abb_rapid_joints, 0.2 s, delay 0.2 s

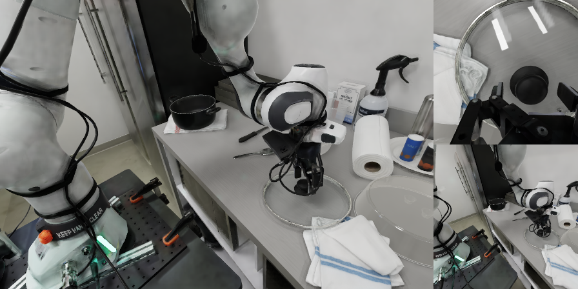R joints -22 32 -6 -120 -9 154 16, 502 -283 60, -5 -10 -99, 57 81 -11, 76. Camera 35 -474 540, 53 65 -55, 72 -69 -12
MoveAbsJ [-22.4,32.4,-6.0,-120.3,-8.9,153.9,16.0], vmax, fine, tool0;
g_MoveTo 76.1;

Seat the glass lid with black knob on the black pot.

MoveAbsJ [-22.4,32.4,-5.8,-120.4,-9.1,154.0,15.7], vmax, fine, tool0;
g_MoveTo 32.0;
